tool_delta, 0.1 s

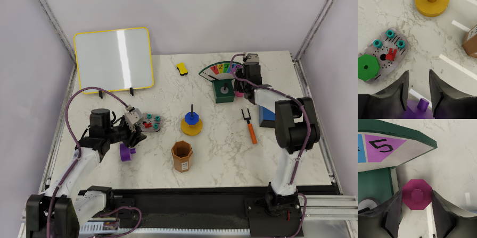R 259 890 685, 6 59 81, 100 0 -7, 43. L -168 844 421, 71 50 49, 56 1 -83, 29. Camera 963, -3 87 50, 100 3 0

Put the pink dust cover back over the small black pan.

R504500499500502500499 L500500500500500500501
